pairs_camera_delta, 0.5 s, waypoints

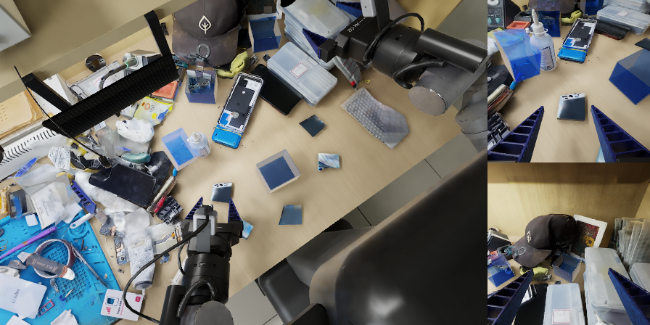R 173 -315 624, -64 -63 44, 75 -64 17, 103. L -65 91 675, 3 -72 69, 100 3 -1, 67. Camera 732, 0 -27 -96

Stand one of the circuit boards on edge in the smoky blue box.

L: position x=+6 y=+4 z=+51 rotation rx=+0.2 ry=+0.2 rz=+0.6 grip=-1
